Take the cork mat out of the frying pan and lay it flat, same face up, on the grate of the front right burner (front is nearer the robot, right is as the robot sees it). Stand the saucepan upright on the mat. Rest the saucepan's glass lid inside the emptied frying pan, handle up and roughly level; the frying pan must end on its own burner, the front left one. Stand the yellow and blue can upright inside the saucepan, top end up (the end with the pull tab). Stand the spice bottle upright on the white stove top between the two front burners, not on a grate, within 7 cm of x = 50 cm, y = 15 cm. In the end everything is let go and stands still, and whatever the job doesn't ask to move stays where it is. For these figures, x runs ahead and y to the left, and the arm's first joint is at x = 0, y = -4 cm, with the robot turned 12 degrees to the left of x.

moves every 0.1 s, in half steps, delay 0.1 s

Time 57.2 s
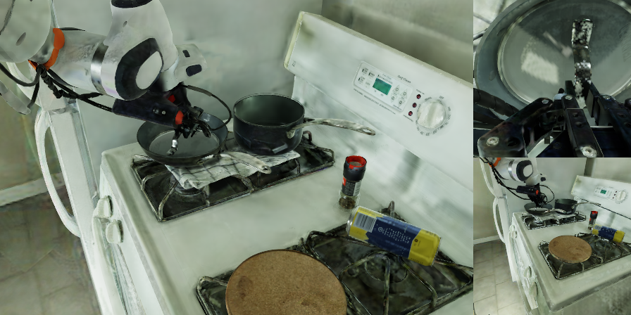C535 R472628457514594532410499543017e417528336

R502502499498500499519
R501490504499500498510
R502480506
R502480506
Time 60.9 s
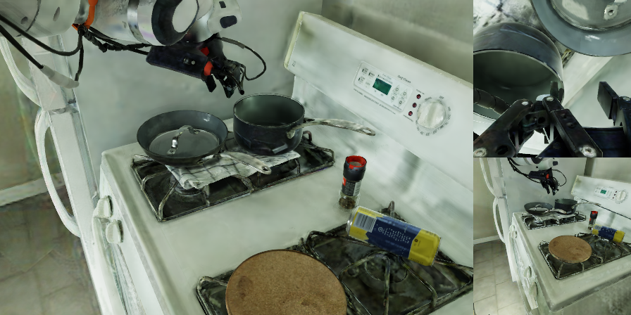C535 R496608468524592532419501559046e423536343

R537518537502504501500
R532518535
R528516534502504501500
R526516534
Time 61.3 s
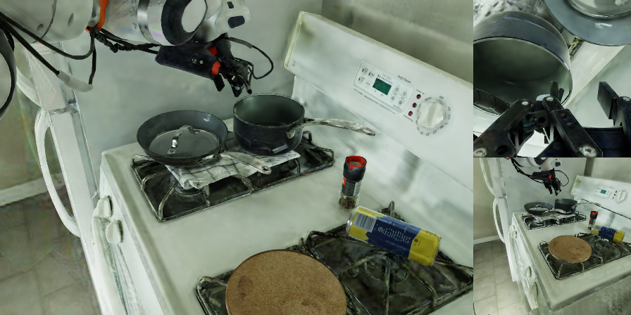C535 R499609471526591531421501561046e424540346

R526516532504504501500
R523516529
R519516524
R515514523
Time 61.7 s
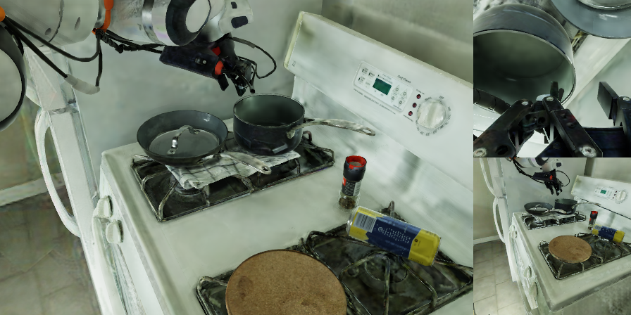C535 R501609472527591531422501562046e425542348

R512512521
R512512520
R512512520
R509512516
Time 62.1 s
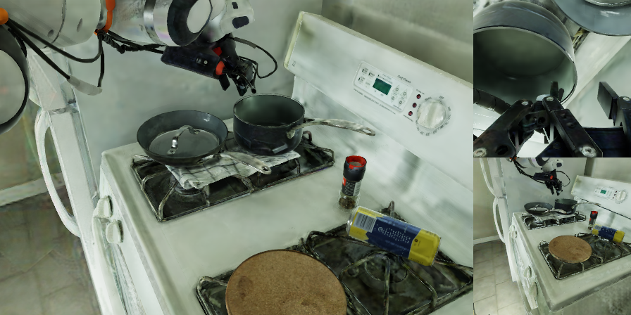C535 R502610473527591532422501563046e426543349

R504508513
R501504510
R497498505
R496496501
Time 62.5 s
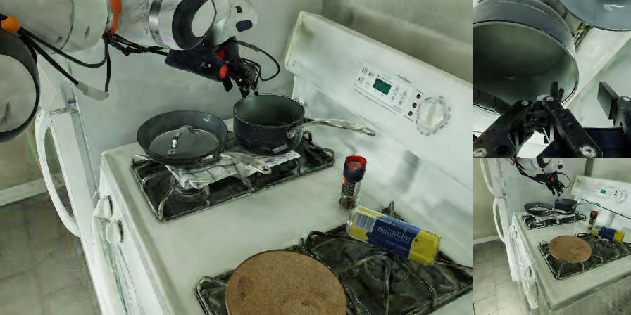C535 R503611475527591532422500563046e427545350

R495498497
R495498497
R496500495
R496500495
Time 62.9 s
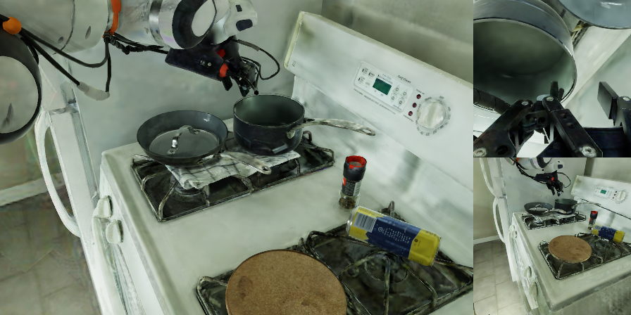C535 R503611475526591533422500563046e427546350

R497500497
R497500497
R497500497
R499498496
R502520501
R506538507
R507552510
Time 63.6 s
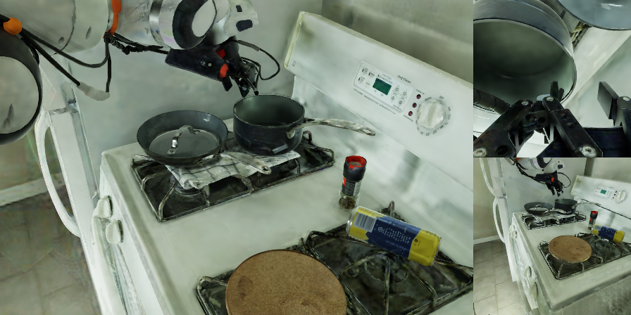C535 R503612475525591532422500562046e427546351

R508546512
R511542518
R514534521
R517528524
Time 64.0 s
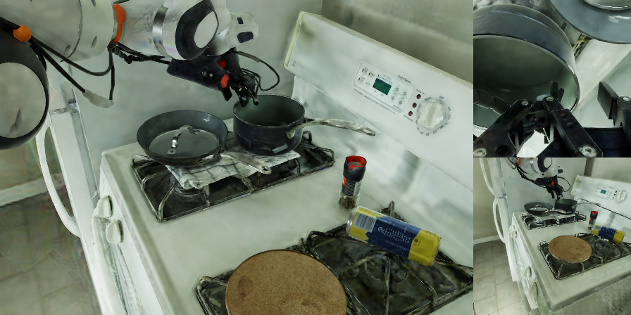C535 R503619475524592531422500562046e428548352

R517524524
R518522526
R518520526
R518520528
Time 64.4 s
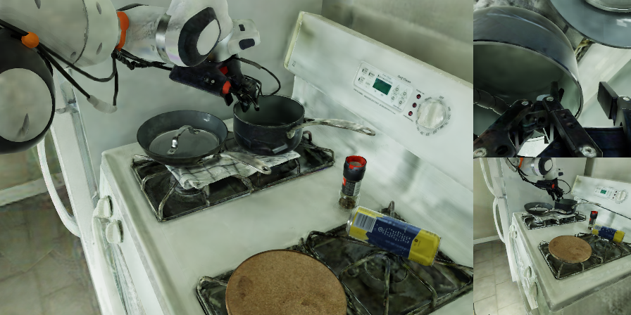C535 R504622476524592530422500562046e429550353

R516520529
R516516527
R513510523
R512506521
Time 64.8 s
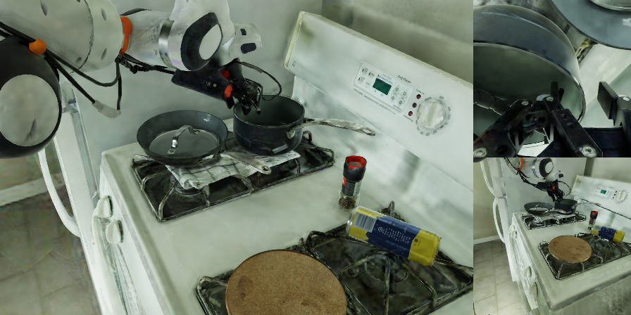C535 R504624477524592530422500562046e429552354

R512502520
R512502520
R512502520
R509504516
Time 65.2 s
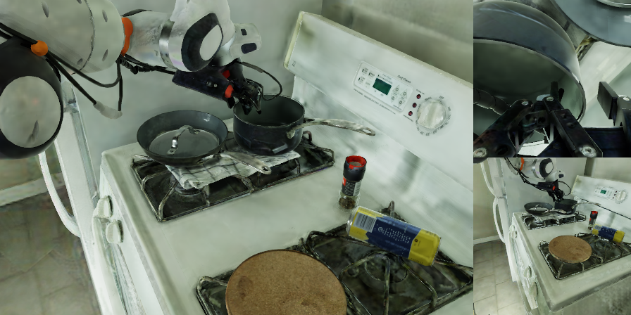C535 R505624478525592532422500562046e430553354

R505504511
R504502505
hold
hold
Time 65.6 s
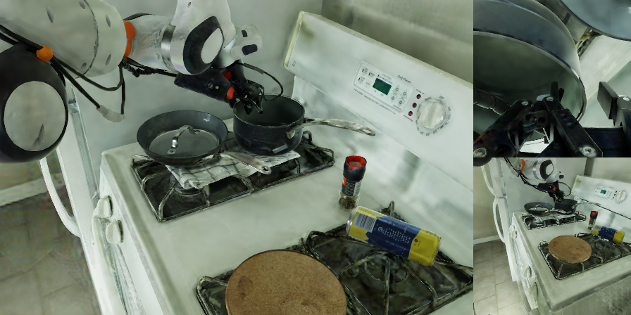C535 R506625479526591533422500562046e430554355

hold
hold
hold
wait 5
R498500499499500502460
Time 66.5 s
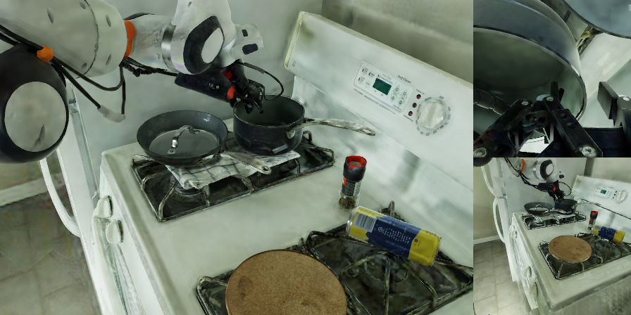C535 R506624479526591533422500562046e430554355

R498500499499500502460
R499500496498500501460
R499500496498500501468
R499500496498500501478
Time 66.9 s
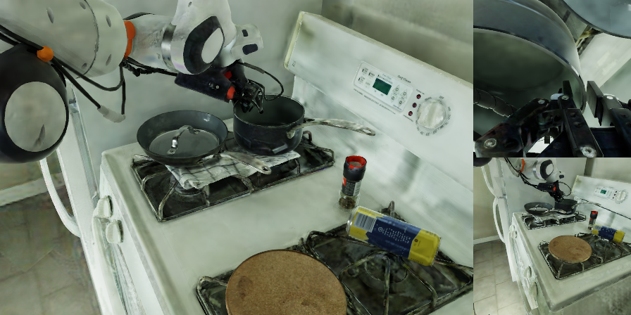C535 R506624479526591533422499562013e430554355

R499500496498500501488
R498500499498500501495
hold
hold
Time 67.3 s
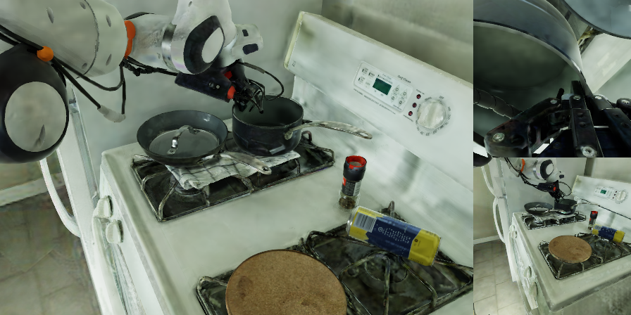C535 R506624479525591533422500562004e430554355

hold
hold
hold
hold
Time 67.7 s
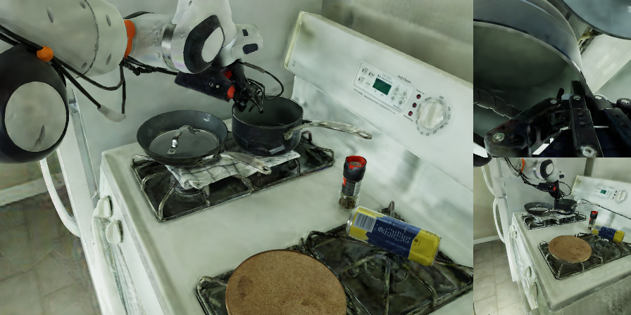C535 R506624479525591532422500562004e430554355

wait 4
R500478500
R500454500
R501424502
R505396503
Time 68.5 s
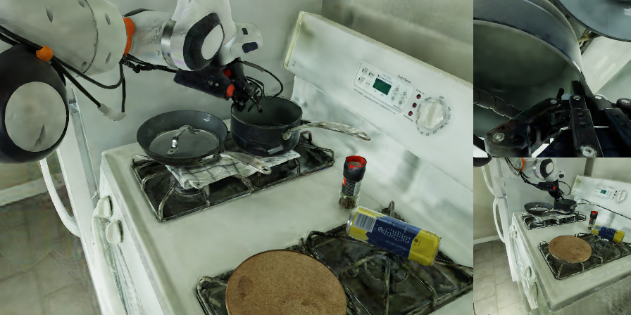C535 R505623479524592531422500562004e430554355

R507374504
R511358503505500496496
R513356496505500495496
R516358489505500495496
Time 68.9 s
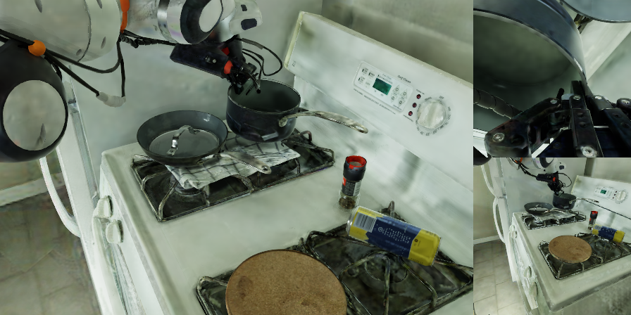C535 R504608479523592530422499562004e430552354

R514388463505498495496
R515418436505498495496
R513444426505498495496
R508460409502496493496
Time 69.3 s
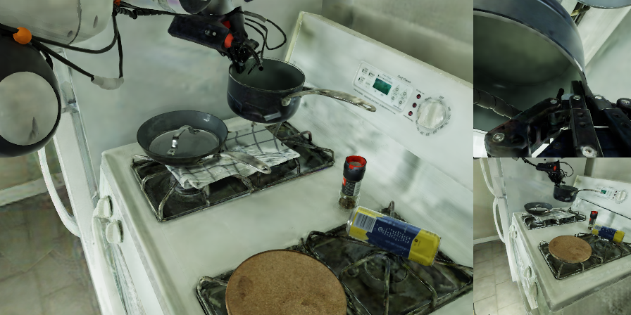C535 R505597474523592531423498564004e430547350

R505468399504496493496
R502472387504494493496
R499472409504494493496
R500472402504494491496
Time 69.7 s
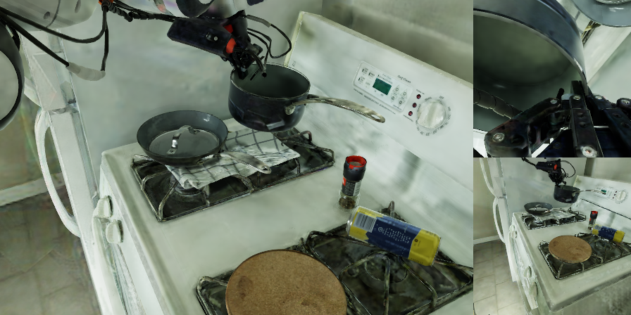C535 R506597462522593530423498564004e427536341

R501470400504494491496
R503472391506494490496
R504470412506494490496
R505470407506496490496
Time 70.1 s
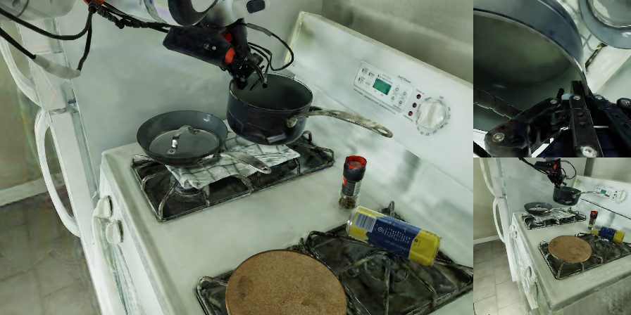C535 R505597450522593529423498564004e424528332

R505472405506496490496
R506474396507494490496
R506474417507494490496
R506474411507494490496
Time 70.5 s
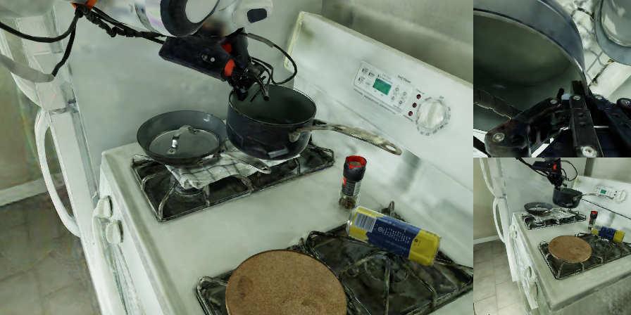C535 R505597438522593529423498564004e421523324

R505476407507494490496
R505478399507494490496
R507476419507494490496
R505478415507496490496
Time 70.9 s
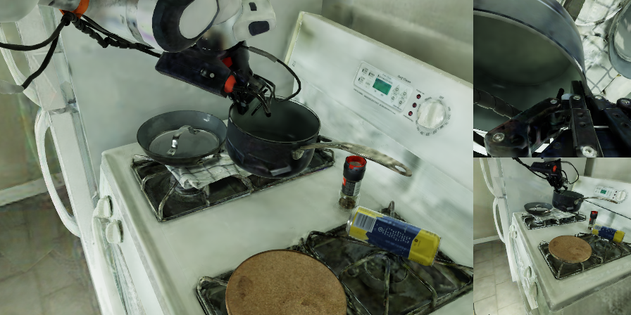C535 R505599426521593529423498564004e418519315

R507480413507496490496
R506482403507494488496
R508478423507494488496
R507478419509494489496
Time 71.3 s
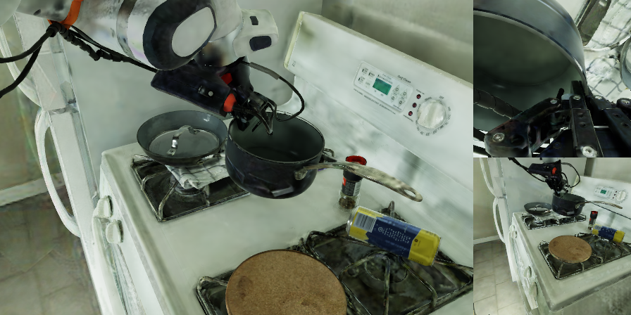C535 R505600415522593528423498564004e416516308

R505478415509494489496
R507482405509494489496
R508480423509496489496
R507480419509496489496
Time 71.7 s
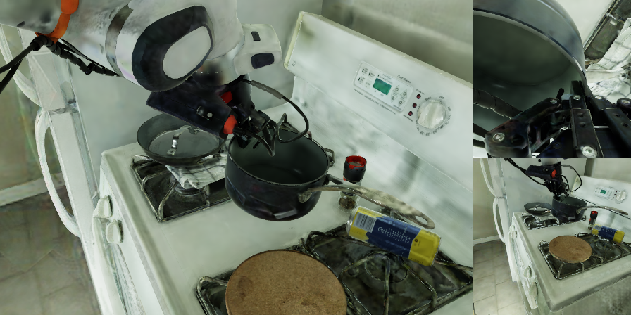C535 R505602403521593529423498564004e413514300

R506480417509494487496
R508482409507494488496
R509478427507494488496
R508478423509496487496
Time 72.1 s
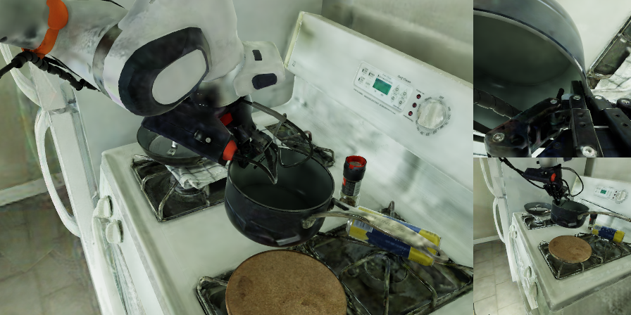C535 R505604391521594528423498564004e410513293

R507478421509494487496
R508482409509494487496
R509480429509494489496
R508482425509496489496
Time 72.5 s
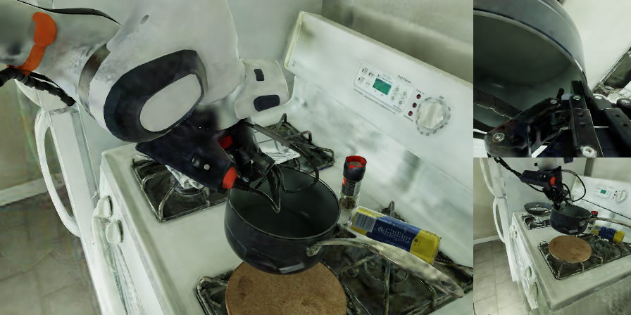C535 R505606380521594528423498564004e407513286

R508484423509496487496
R508488423509496487496
R509504435509494487496
R507518452511494487496
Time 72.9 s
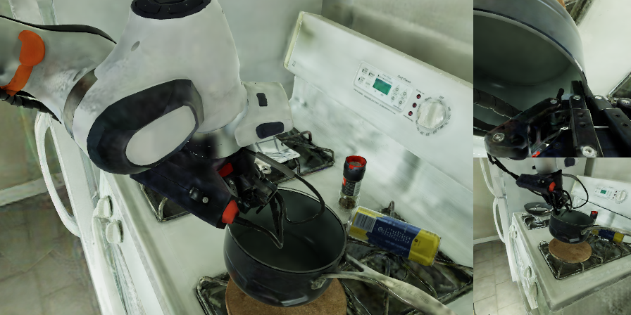C535 R505608369520594528423498564004e404513280

R509530475509494487496
R510532491509496487496
R513528503509496487496
R517510508509496487496
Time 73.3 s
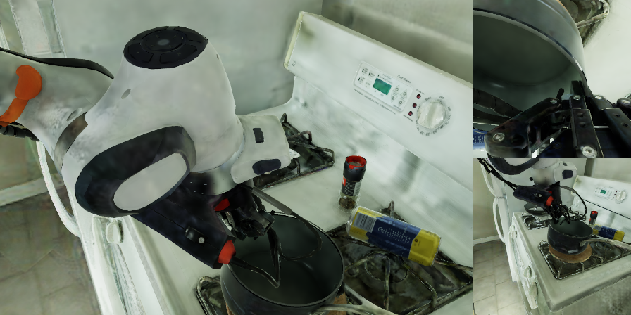C535 R503616365521593529423498563004e404514278

R520506511509496487496
R522502512509496489496
R522500512509496489496
R520502511508496492496
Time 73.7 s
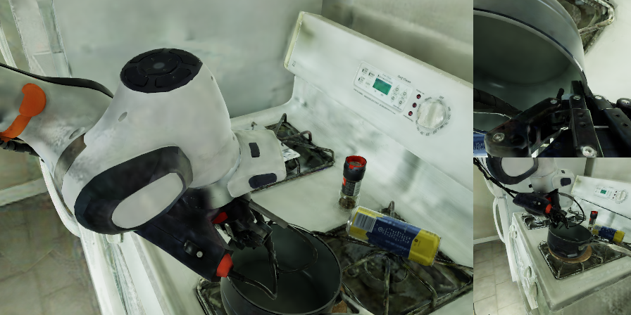C535 R504619365522593529422499563004e405513280

R517508510508498492496
R515512510506498492496
R513518509506498492496
R512516507507498494496
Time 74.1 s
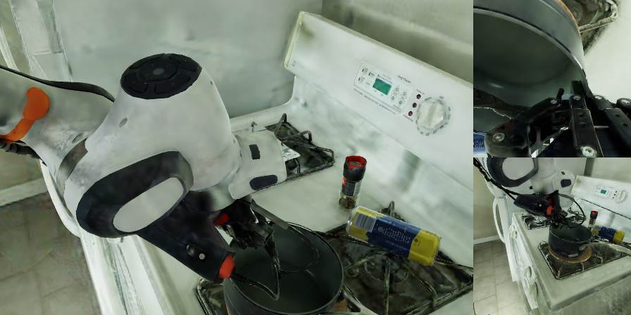C535 R504621366523593530422499563004e405513281

R512512505507498494496
R511508503505498496496
R511508501505498496496
R511506501505498496496
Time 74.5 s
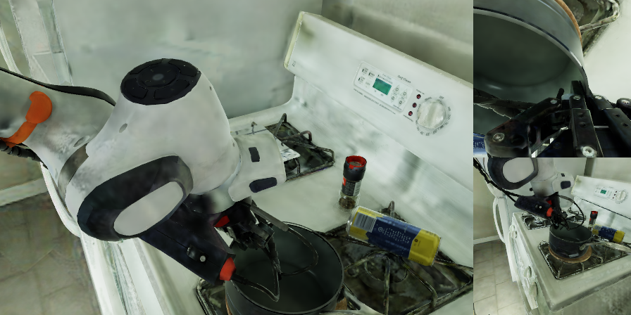C535 R505621366524592530422499563004e406513281

R511506501505498495496
R509506502505500495496
R507504502
R504500501
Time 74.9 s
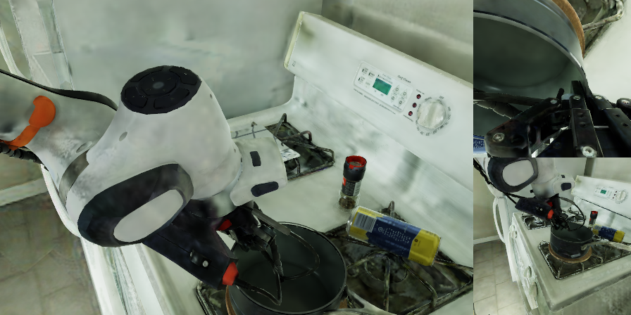C535 R506622366525591532422499562004e407513281

hold
hold
hold
hold
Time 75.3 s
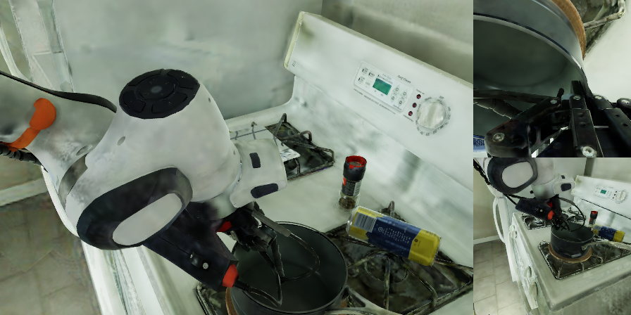C535 R506622366526591533422500562004e407513281

R500500500500500500532
R500500500500500500532
R500500500498500501529
R498500501499500502520
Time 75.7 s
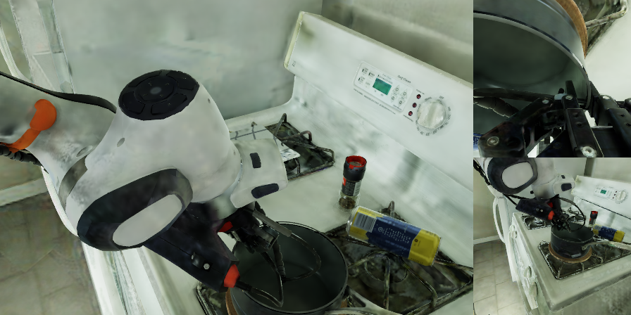C535 R506622366526591533422500562025e407513282

R496500501499500502510
hold
hold
hold
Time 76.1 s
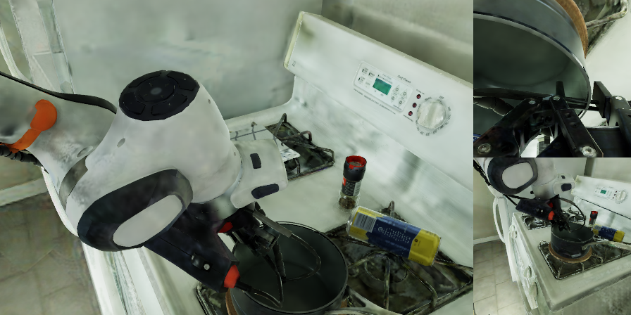C535 R506622366526591533422500562036e407513282

hold
hold
hold
hold
hold
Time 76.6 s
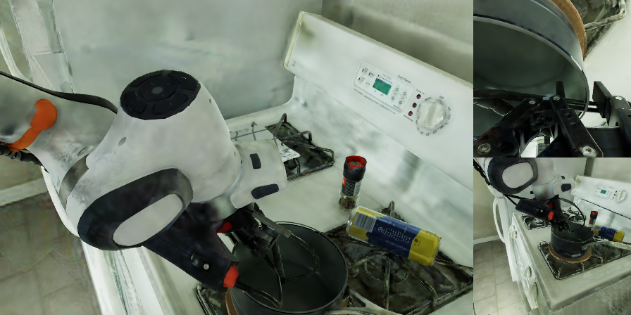C535 R506622366525591532421500562036e407513282

hold
hold
hold
hold
R493464491500500500540
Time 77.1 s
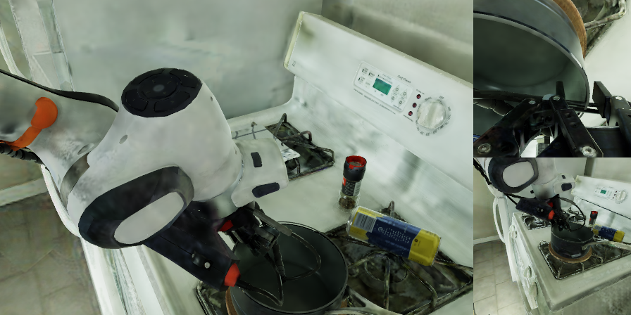C535 R506622366525591532421500562036e406513281

R487426485500500500540
R492402477502502499540
R496390472502506501540
R519414472503518510530
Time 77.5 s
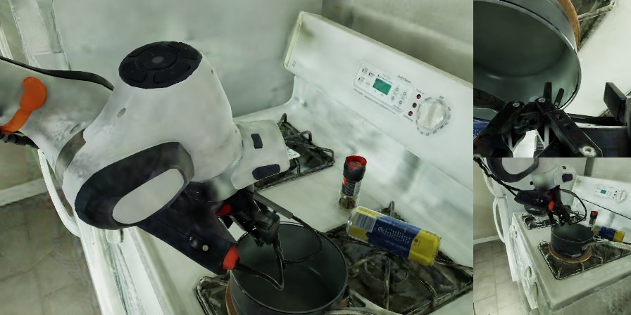C535 R505612366524591533422498562067e404514278

R540442479503528518521
R561470489503536524512
R577488499504540528500
R590498504502542529500
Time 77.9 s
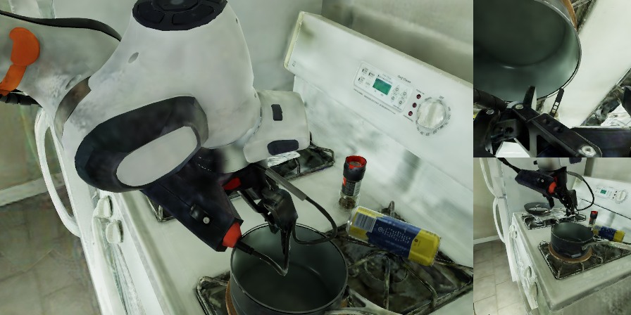C535 R510603364518593533433487573088e404514278

R597502506502542529500
R600502507502542531500
R600500507502542531500
R602498507502544531500
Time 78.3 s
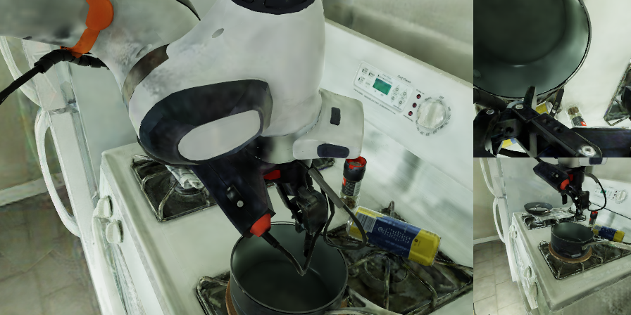C535 R521602366510594533452475584088e412514288

R602498507500544531500
R603500504500544531500
R605502504500542531500
R610508500500542529500
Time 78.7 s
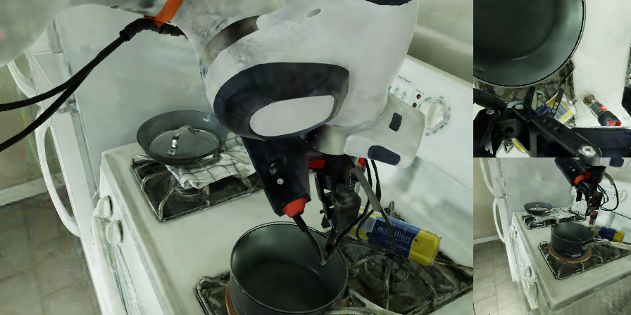C535 R532600368501594535476466591088e422516300

R614514499500544529500
R618524498500544529500
R620534498500542529500
R596530494498532521500
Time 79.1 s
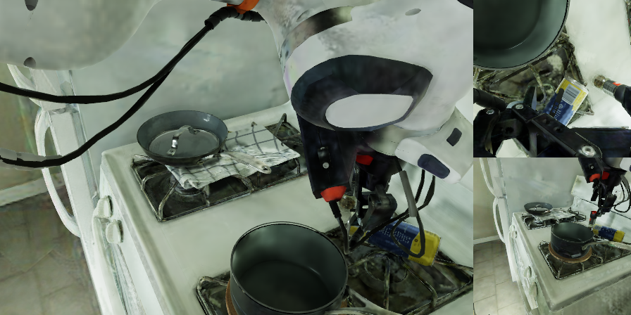C535 R545601369494592539501461592088e434523311

R594538494497528519500
R594542494500530521500
R590540494499528519500
R597546490499530519500
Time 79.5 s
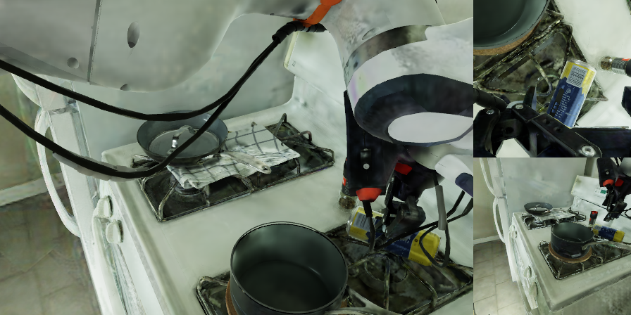C535 R555606370489591541517461591088e446532317

R597548491499530519500
R593546493501530518500
R574536492500522515500
R566530490499518513500
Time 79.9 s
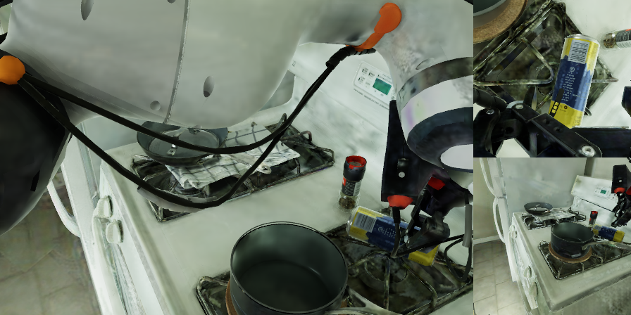C535 R565613370486589543532462587088e457542319

R559524490499516511500
R556520491498516509500
R553518489500516508500
R547518489500514506500
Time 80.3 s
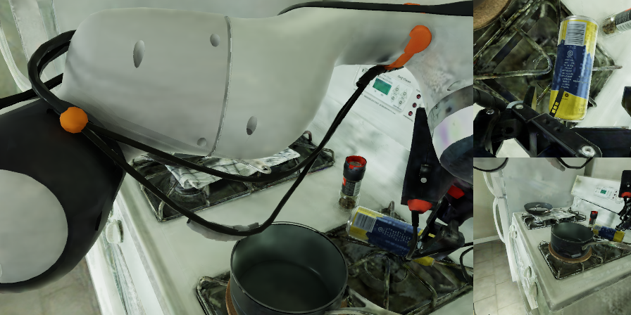C535 R571616371484588545539464585088e464551318

R542516488500514506500
R538514487499512504500
R536514486499512504500
R536512486499512504500
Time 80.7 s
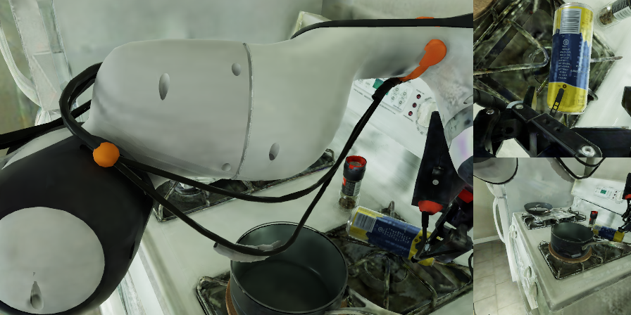C535 R574617371483588545543465583088e468556317

R531510485501510504500
R527508484501508504500
R522506483501506502500
R518504484500506500500
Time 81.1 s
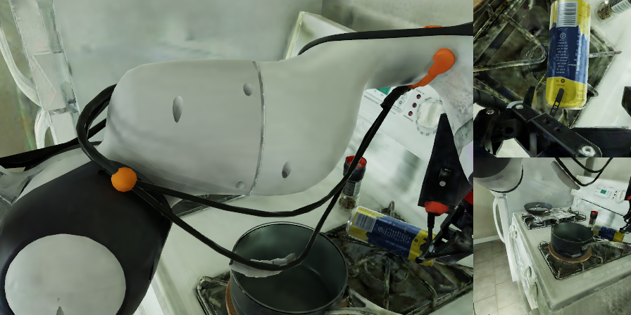C535 R576618371483587546545465582088e471560316

R517504485500506500500
R515502486500506500500
R513502488
R510504491
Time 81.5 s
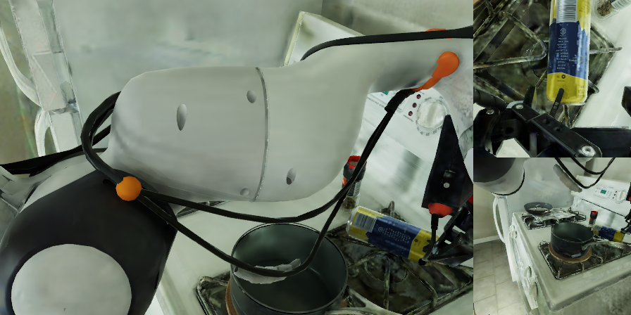C535 R578618370484587546546466582088e472561315

R505502496
hold
hold
hold
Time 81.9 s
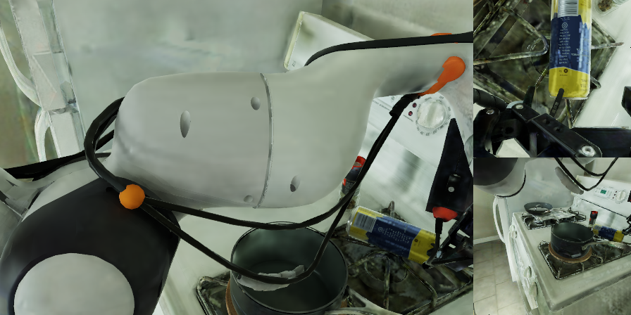C535 R578619369484587547547465581088e472562315

hold
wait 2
R494524514496504501500
R485546529493506504500
R487544527493506504500
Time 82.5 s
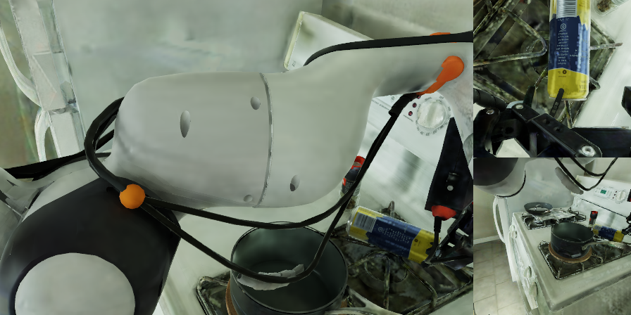C535 R578620371484587546548466581088e472562316

R485554527494504502500
R489552520
R489550513
R490536507
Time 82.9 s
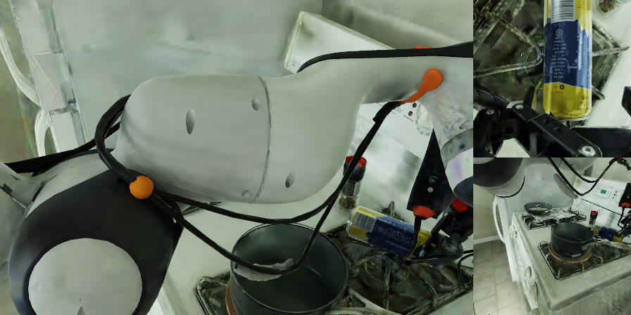C535 R576628376483588545550468580088e471563319

R491532505
R491528505
R491528505
R493526504
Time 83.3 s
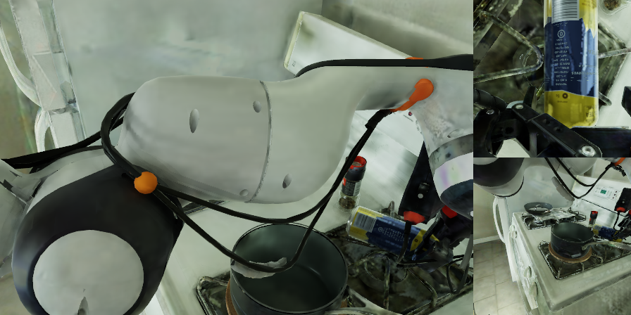C535 R575632378483588545551469580088e471563320

R492524502
R492524502
R492524502
R492522502
